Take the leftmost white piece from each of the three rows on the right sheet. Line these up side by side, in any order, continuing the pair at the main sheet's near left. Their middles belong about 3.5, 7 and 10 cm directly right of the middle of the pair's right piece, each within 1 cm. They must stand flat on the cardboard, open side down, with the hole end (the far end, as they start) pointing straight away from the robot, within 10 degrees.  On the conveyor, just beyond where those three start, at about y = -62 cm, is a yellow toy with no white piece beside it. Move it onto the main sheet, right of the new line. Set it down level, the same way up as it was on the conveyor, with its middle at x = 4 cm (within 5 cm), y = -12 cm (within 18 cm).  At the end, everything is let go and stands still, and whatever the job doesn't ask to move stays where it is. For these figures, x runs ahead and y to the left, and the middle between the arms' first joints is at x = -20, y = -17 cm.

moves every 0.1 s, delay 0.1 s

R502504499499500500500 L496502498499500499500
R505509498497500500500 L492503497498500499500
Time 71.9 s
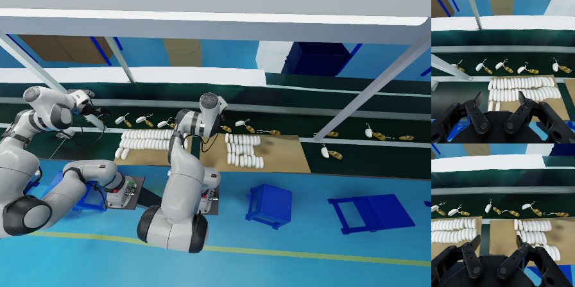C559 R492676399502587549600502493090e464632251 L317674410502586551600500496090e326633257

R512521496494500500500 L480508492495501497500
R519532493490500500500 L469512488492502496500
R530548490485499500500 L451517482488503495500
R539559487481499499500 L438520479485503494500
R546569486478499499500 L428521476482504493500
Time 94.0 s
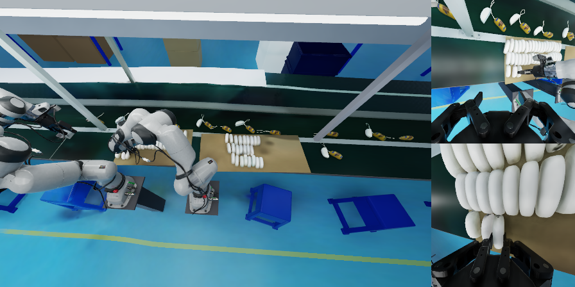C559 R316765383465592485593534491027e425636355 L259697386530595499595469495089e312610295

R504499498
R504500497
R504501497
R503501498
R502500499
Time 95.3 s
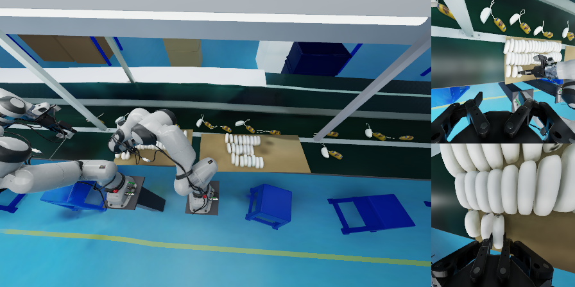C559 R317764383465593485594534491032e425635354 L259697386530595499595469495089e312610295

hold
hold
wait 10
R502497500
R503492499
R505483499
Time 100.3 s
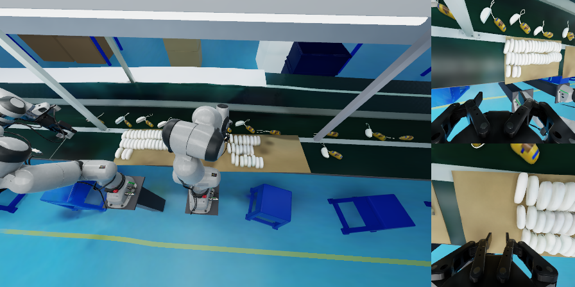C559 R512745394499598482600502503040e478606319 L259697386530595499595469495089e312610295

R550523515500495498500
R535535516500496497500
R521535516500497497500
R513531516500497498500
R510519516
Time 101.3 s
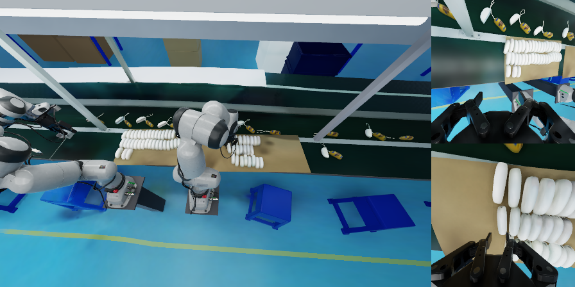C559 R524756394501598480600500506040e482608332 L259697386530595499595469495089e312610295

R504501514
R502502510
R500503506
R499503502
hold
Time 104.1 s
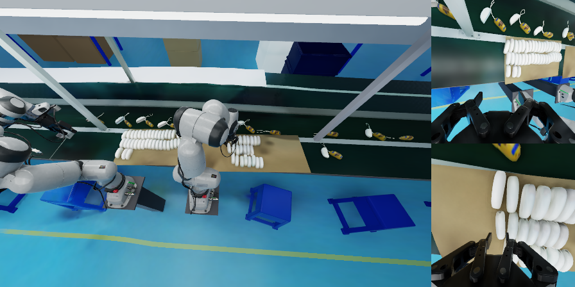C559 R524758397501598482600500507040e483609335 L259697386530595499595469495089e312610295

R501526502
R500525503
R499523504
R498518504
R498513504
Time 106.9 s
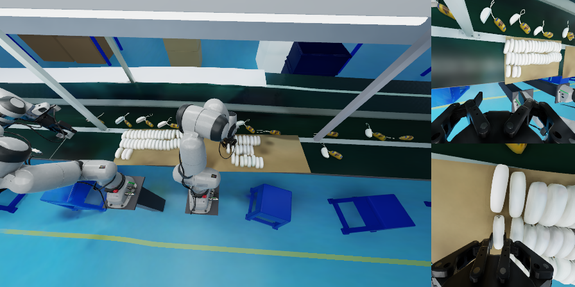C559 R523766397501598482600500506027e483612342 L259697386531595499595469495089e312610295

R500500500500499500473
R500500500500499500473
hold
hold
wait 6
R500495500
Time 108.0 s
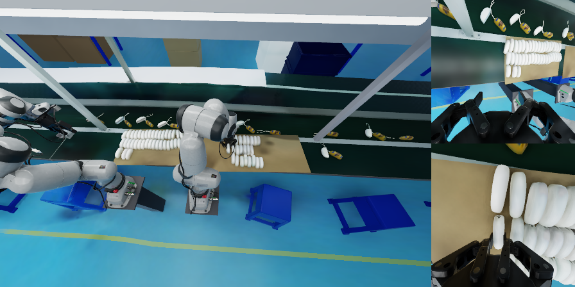C559 R523766397501598482600500507027e483611341 L259697386531595499595469495089e312610295

R500489500
R499474500
R498459500
R484451500501501499490
R470449499
R446463498501504498490
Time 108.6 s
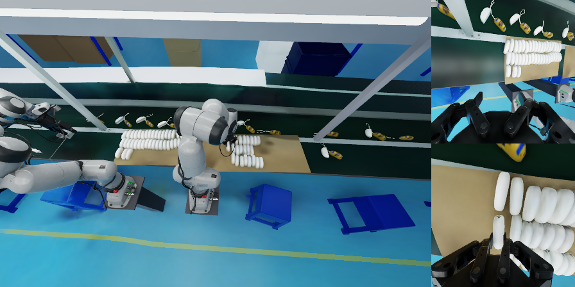C559 R521755399500598481600501507027e481609334 L259697386531595499595469495089e312610295

R426479496501506498490
R413493493501506498490
R409500491500507499490
R408501490501508499490
R409500491501508500490
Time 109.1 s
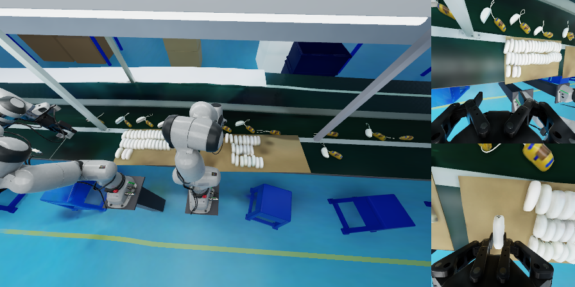C559 R491750399501598481600500502027e475606324 L259697386531595499595469495089e312610295

R411499489501508500490
R412499487502508500490
R413499484502506500490
R414499482502505500490
R415499480502504500490
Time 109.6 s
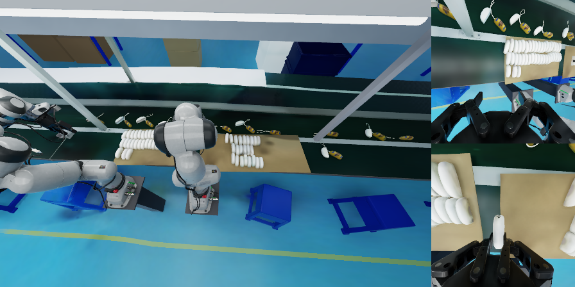C559 R456750396500598480600500497027e470605321 L259697386531595499595469495089e312610295

R416499479502504500490
R416500478502503500490
R416500479502503500490
R416500481502503500490
R414500483502504500490
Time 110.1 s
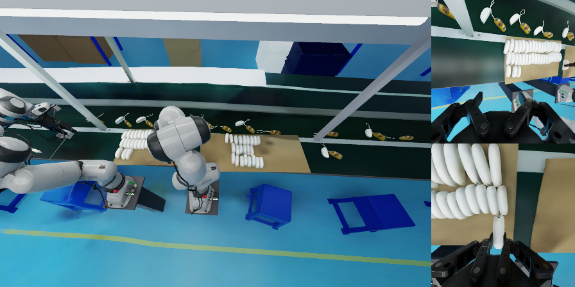C559 R424749387501598482600499498027e464606320 L259697386531595499595469495089e312610295

R412503485501504501490
R410506486500504501490
R408508489499504501490
R407509492498504502490
R405510496498504506490
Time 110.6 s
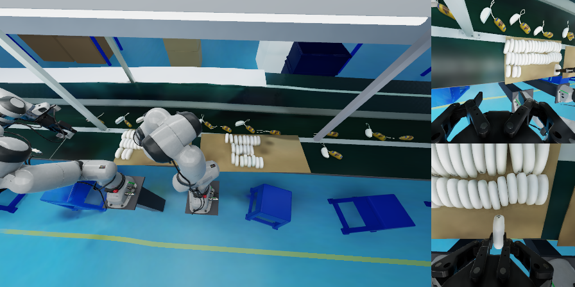C559 R392747379500599484600499497027e457607324 L259697386531595499595469495089e312610295

R405511500499504510490
R405511504499504514490
R404511505499504516490
R405510506499505517490
R406510507499505518490
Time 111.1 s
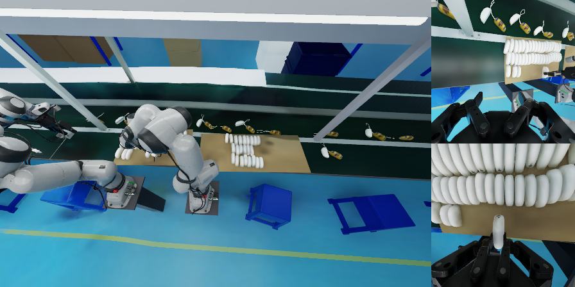C559 R358748379484598485599516497027e448613336 L259697386531595499595469495089e312610295

R415511507499505517490
R425512507499504516490
R442519507498503511490
R454525507498502507490
R466532508498502504490
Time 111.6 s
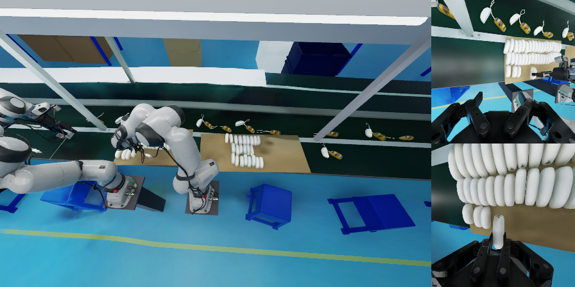C559 R334751380468594485595532494027e439620346 L259697386531595499595469495089e312610295

R472537508499502502490
R479535509
R484532509
R487526508
R489521508
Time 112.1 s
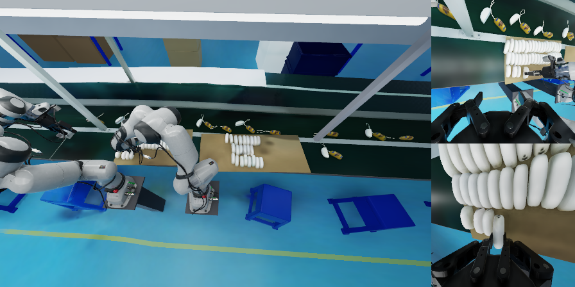C559 R327760381466593483594533492027e433627352 L259697386531595499595469495089e312610295

R492515507
R494511506
R496509506
R497508505
R498508505
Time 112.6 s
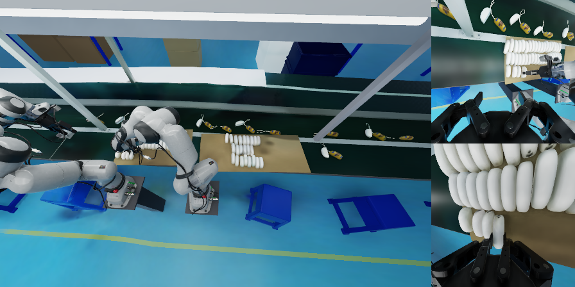C559 R326762382466593483594533493027e431630354 L259697386531595499595469495089e312610295

R498508504
R498506502
R498504501
hold
hold
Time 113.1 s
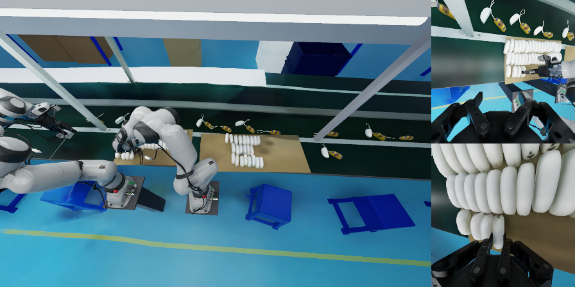C559 R325765383466593485594533493027e430631354 L259697386531595499595469495089e312610295

R500498500
R501498500
R501498499
R502499499
R502499499
R502499499
R502499499
R502499499
R502499499
R502499499
R502499499
R502499499
R502499499
R502499499
R502499499
R502499499500500500514
R502499499500500500506
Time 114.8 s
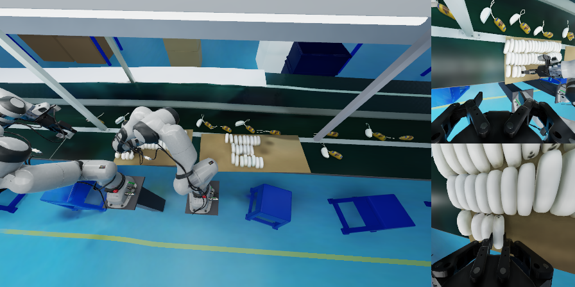C559 R325764383466593485594533492027e430631354 L259697386531595499595469495089e312610295

R502499499500500500506
R502499499
R502500499
R503502499
R502502499
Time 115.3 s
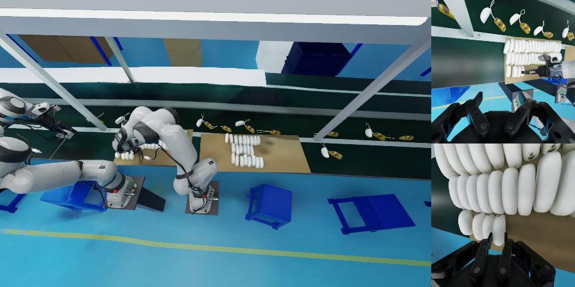C559 R325764383466593485594533492033e430630354 L259697386531595499595469495089e312610295

R502502499
R502502499
R502502499
R502502499
R502501499
R502501499
R502501499
R502501499
R501501499
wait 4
R502496499
R503492499
R505482498
R506474498
R509465497
R510459497
R522452496500500501506
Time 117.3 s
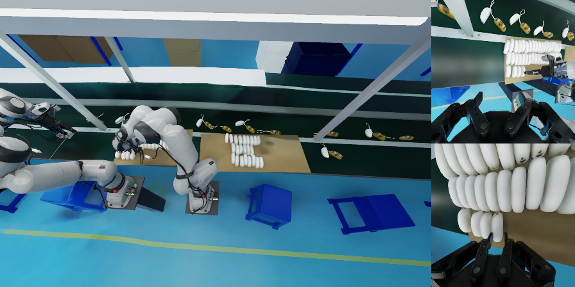C559 R330759382467593484594532492033e435626350 L259697386531595499595469495089e312610295

R535448495501499501506
R556458495501498494506
R574468495501497488500
R584478495501497484500
R587484498502497482500
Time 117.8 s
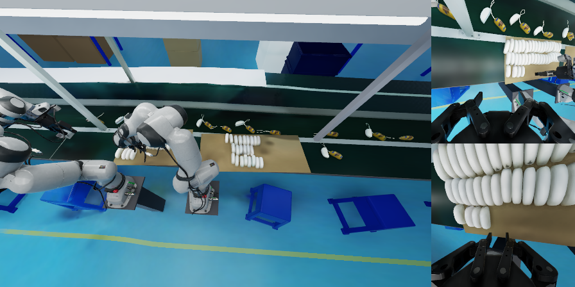C559 R352748379478596481597521491039e445615340 L259697386531595499595469495089e312610295

R587487503502498483500
R585488507502498484500
R583488512503499489500
R582488516503498493500
R582488521504498497500
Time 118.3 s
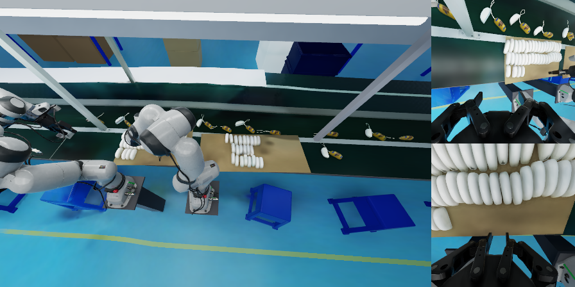C559 R387748379498598479600500491039e455608328 L259697386531595499595469495089e312610295

R582487524504497499500
R582487527504497501500
R581486528504496502500
R580486529504496502500
R580486530504496501500
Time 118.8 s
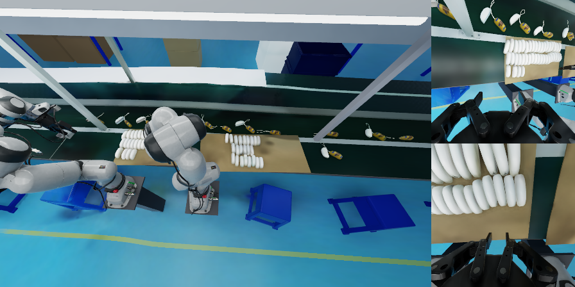C559 R421748385499598479600499491039e464606319 L259697386531595499595469495089e312610295

R579487531504496501500
R579487532504496501500
R579488535504496501500
R580488537504496501500
R581488540503497501500
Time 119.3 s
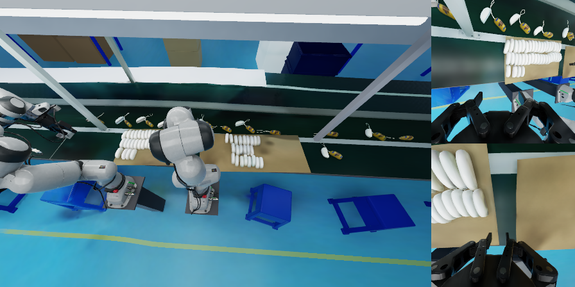C559 R454748392499598480600499491039e469605316 L259697386531595499595469495089e312610295

R581488542503497501500
R582489547503497500500
R583490552502497500500
R584493557501497499500
R586496560500497499500
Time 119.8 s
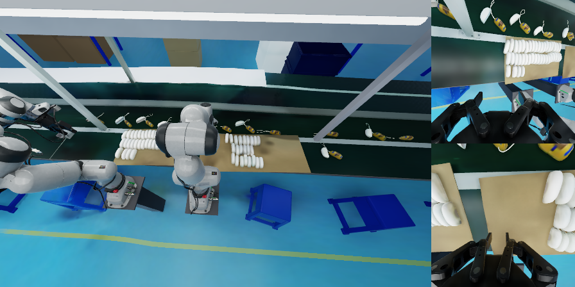C559 R484746400497598482600501490039e474606320 L259697386531595499595469495089e312610295

R587498561500497498500
R588500561500497498500
R579504556500496498500
R571507552500496498500
R551519543499496498500
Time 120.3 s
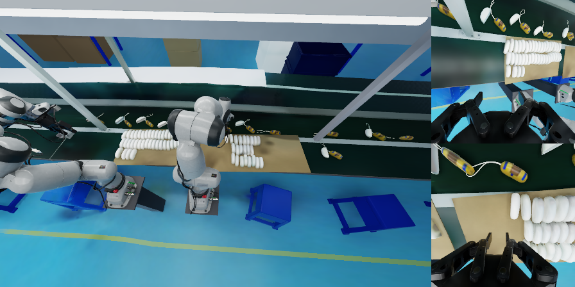C559 R513747413497598482599501489039e479609335 L259697386531595499595469495089e312610295

R535529537500496498500
R520529531500496499500
R512526529502497499500
R509514527503497499500
R508504527503497499500
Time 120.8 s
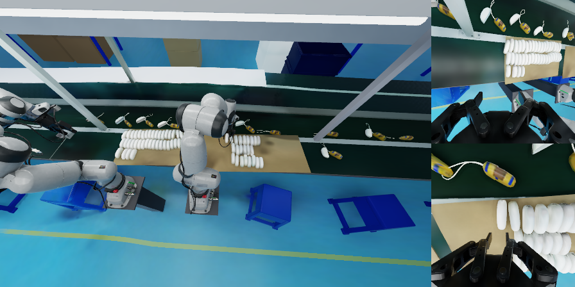C559 R520757415498598479600500490039e483614346 L259697386531595499595469495089e312610295

R507497527504497500500
R507494528504497500500
R507495527504497500500
R507495526504497500500
R506497523503498499500
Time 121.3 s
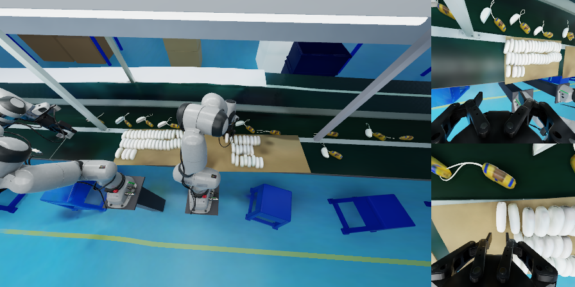C559 R520757417498598481600500491039e483615348 L259697386531595499595469495089e312610295

R505499518
R502501511
R500502505
R498501501
hold
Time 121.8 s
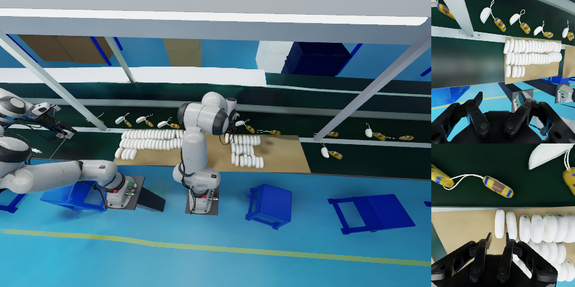C559 R522757422499598482600500493039e483616350 L259697386531595499595469495089e312610295

R499498499
R500498499
R500498498
R500498498
R500502498
R499505498
R499512498
R499518497
R499522497
